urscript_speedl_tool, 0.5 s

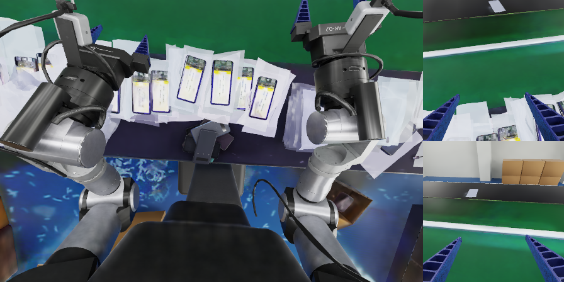R 249 454 210, -6 26 96, 100 -2 7, 103. L -207 463 141, 17 60 78, 98 -2 -20, 103. Camera 716, -1 97 -23, 100 1 0

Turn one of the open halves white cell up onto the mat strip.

speedl(in_tool([-0.041, -0.049, -0.068, 0.14, -0.30, 0.17]), a=5) # right
rq_move(44) # right
speedl(in_tool([0.000, 0.000, 0.000, 0.00, 0.00, 0.00]), a=5) # left
rq_move(0) # left
